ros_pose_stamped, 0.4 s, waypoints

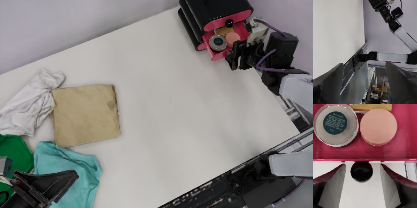R 391 -433 89, 84 -7 -54, -10 -99 -3, 56. L 236 193 213, 46 -85 -25, -2 -29 96, 63. Camera 145 7 751, 29 -14 -95, -44 -90 0
right_pose: {position: {x: 0.3909, y: -0.4333, z: 0.0893}, orientation: {x: 0.875, y: -0.053, z: 0.482, w: 0.010}}
right_gripper: {position: 0.0559}
left_pose: {position: {x: 0.2357, y: 0.1934, z: 0.2133}, orientation: {x: 0.779, y: 0.132, z: 0.195, w: 0.581}}
left_gripper: {position: 0.0632}

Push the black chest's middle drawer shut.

right_pose: {position: {x: 0.4681, y: -0.4424, z: 0.0986}, orientation: {x: 0.851, y: -0.052, z: 0.522, w: 0.025}}
right_gripper: {position: 0.0556}
left_pose: {position: {x: 0.2355, y: 0.1932, z: 0.2131}, orientation: {x: 0.779, y: 0.131, z: 0.195, w: 0.581}}
left_gripper: {position: 0.0635}
